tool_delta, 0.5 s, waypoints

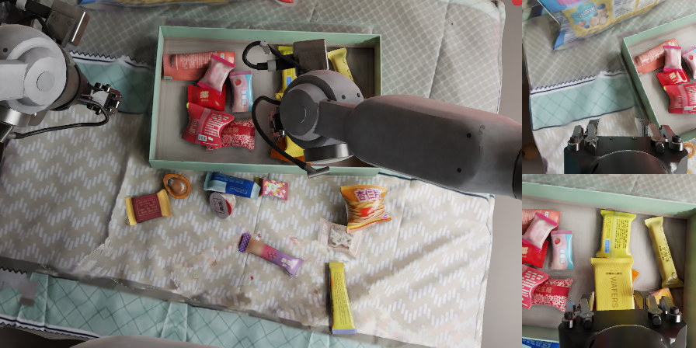R 62 1118 341, -3 97 24, 99 0 13, 58. L -236 1054 362, 9 97 23, 92 0 -38, 50. Camera 1170, 0 97 23, 100 0 0

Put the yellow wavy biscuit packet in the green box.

R498500513500500500498 L493490497500500500501
